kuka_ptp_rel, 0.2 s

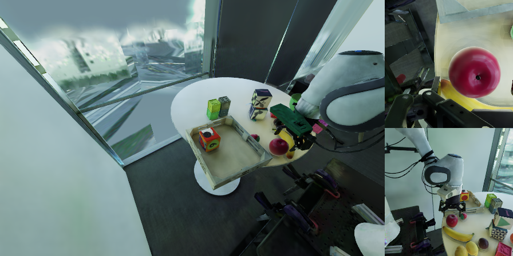R joints 19 -4 -28 -160 0 155 107, 376 -62 81, -1 0 -100, 94 -33 -1, 87. Camera 311 446 516, 59 -37 -72, -54 -84 -1

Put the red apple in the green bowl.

PTP_REL {A1 0.58, A2 3.39, A3 0.83, A4 0.36, A5 5.66, A6 2.48, A7 -4.03}
GRIP(87.6)
